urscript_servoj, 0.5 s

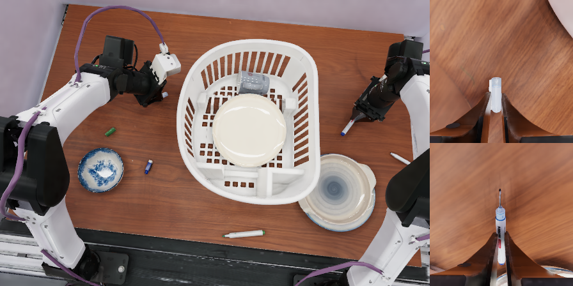R joints -8 137 117 -60 6 25, 468 -366 37, 14 -10 -99, -55 -83 1, 10. L joints -6 124 87 -25 28 42, 474 201 31, 35 -52 -78, -81 -58 2, 14. Camera 144 3 778, 26 3 -96, 11 -99 0
servoj([-0.1387, 2.3987, 2.0357, -1.0505, 0.0973, 0.4391]) # right
rq_move(227) # right
servoj([-0.0965, 2.1672, 1.5193, -0.4433, 0.4948, 0.7263]) # left
rq_move(215) # left

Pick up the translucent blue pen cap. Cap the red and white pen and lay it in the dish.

servoj([-0.0710, 2.1522, 1.9599, -1.2206, -0.0319, 0.2417]) # right
rq_move(255) # right
servoj([-0.0705, 1.8580, 1.4508, -0.5350, 0.6412, 1.0337]) # left
rq_move(255) # left
